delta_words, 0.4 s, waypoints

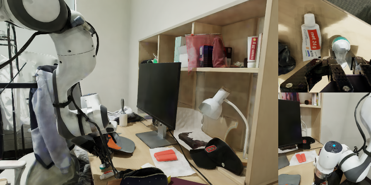R -147 444 731, 17 98 14, -76 3 65, 25. Camera 472, 0 14 99, 100 -2 0

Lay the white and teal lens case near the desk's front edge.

R left 10 down 13 near 2 tipaway 1 cw 1 tipleft 1 close 10
